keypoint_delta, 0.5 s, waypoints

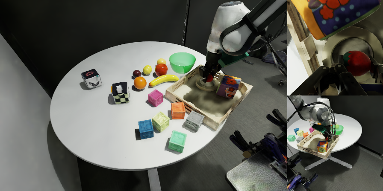R 296 509 596, 0 100 0, -90 0 -43, 43. Camera 554, -6 71 70, 100 8 0

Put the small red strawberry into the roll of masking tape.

R500519503513500506488501495
